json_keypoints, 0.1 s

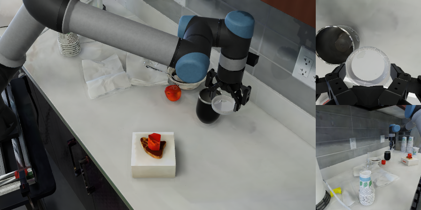R 687 -333 149, 0 1 -100, 45 -89 -1, 75. Camera 157 -977 925, 30 65 -70, 91 -42 0
{"arm": {"points": [687.8, -334.1, 268.8, 665.7, -290.7, 149.2, 708.8, -375.6, 148.3]}}

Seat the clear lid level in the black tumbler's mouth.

{"arm": {"points": [686.7, -287.0, 285.5, 673.1, -262.5, 165.6, 700.5, -310.5, 165.4]}}
